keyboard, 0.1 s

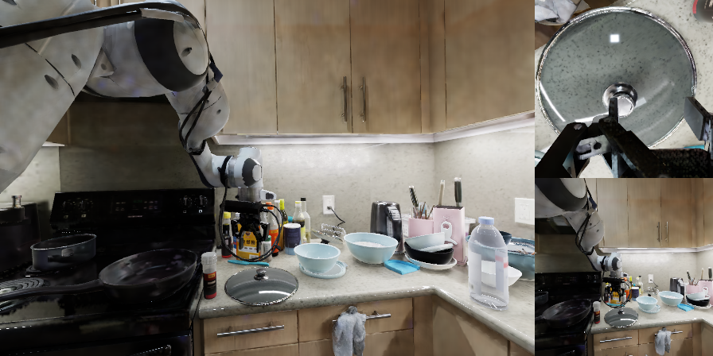R -68 254 744, -4 100 3, -93 -5 37, 64. Camera 396, 0 1 100, 100 3 0

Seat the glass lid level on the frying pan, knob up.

> d4 f3 w3 z12
